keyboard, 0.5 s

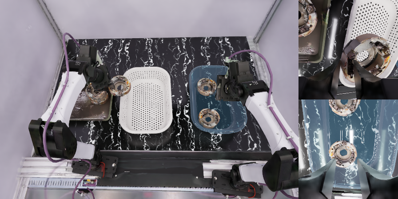R 274 797 442, -5 83 55, 100 7 -2, 41. L -207 783 494, 20 88 43, 92 -32 22, 26. Camera 973, -4 88 48, 100 4 0

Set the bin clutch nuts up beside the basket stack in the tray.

R> a2 r2 w7 i2 j1 L> a61 f2 s2 k1 q3 x26
